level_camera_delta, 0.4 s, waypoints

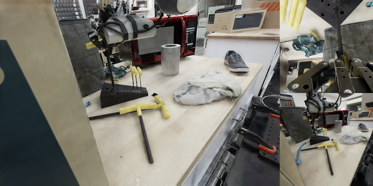R -122 95 491, -36 77 53, -83 0 -56, 12. Camera 294, -4 48 87, 100 8 0

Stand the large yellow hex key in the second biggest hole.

R495505512500500500488
